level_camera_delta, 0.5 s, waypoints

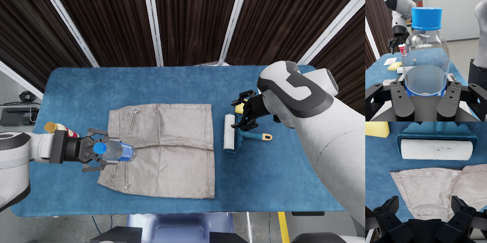R 202 706 284, -57 82 3, -8 -2 -100, 85. L -210 628 127, 98 21 0, -3 11 -99, 56. Camera 861, 1 94 34, 100 -1 0

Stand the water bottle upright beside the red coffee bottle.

R604587597491515433501 L306539482491501512461
